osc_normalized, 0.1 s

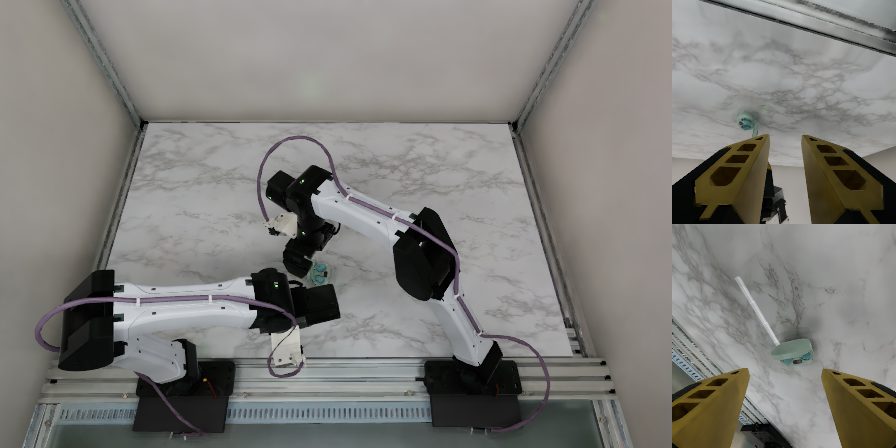R 247 49 88, -14 7 -99, 88 -46 -16, 75. L 113 96 112, 33 6 -94, -21 98 -1, 31. Camera -164 1 956, 50 -1 -86, -1 -100 1

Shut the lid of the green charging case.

[0.004, 0.012, 0.003, -0.013, -0.030, 0.082, -0.61, 0.000, 0.000, 0.000, 0.000, 0.000, 0.000, 0.34]
